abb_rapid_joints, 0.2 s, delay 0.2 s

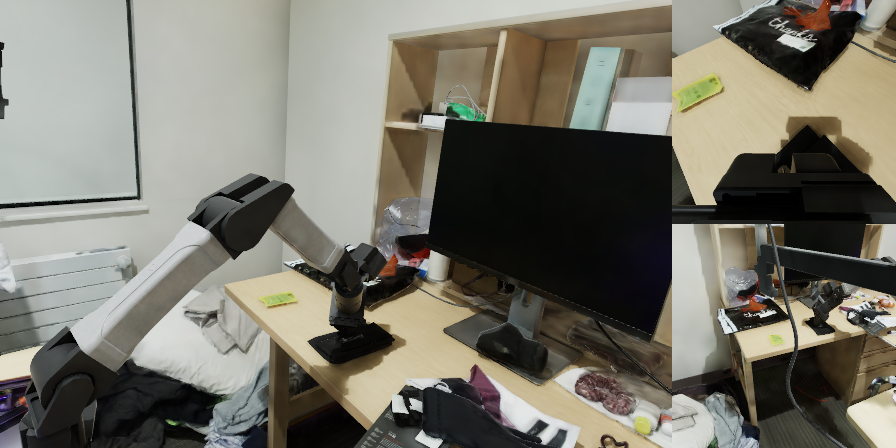R joints 18 143 102 -12 -28 -31, 518 230 19, 36 60 -71, 85 -52 -1, 0. Camera 107 -491 509, 44 86 -27, 90 -44 7
MoveAbsJ [18.0,143.1,101.8,-12.2,-27.5,-31.3], vmax, fine, tool0;
g_MoveTo 0.0;

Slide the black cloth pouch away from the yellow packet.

MoveAbsJ [15.7,140.9,101.7,-17.5,-26.7,-34.3], vmax, fine, tool0;
